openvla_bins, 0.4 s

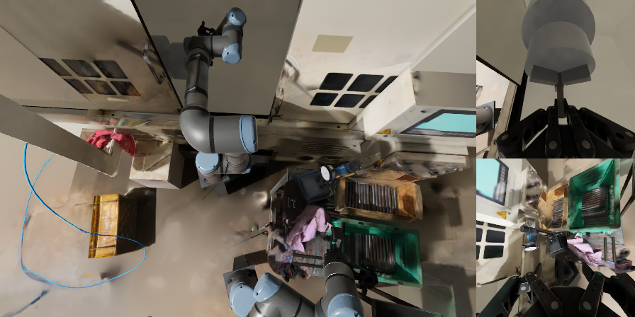R 328 281 796, 28 -25 93, -6 96 27, 88. L -168 -472 1115, -53 21 82, 6 -96 28, 16. Camera 1258, 0 -28 -96

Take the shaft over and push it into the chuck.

128 128 128 128 128 128 255 123 127 128 128 128 128 1
